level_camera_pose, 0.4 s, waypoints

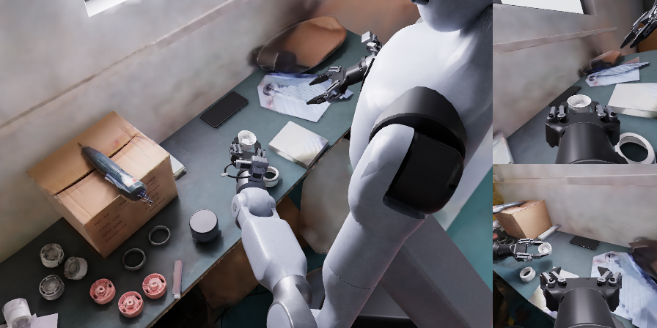R 183 829 1042, -80 58 14, 18 1 98, 90. L -1 910 934, -5 18 98, 96 29 -1, 53. Camera 1018, 0 74 68, 100 0 0
R546707510420558514518501598090 L500727484495518598596529499053

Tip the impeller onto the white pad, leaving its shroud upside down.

L512725487503523597582555485043
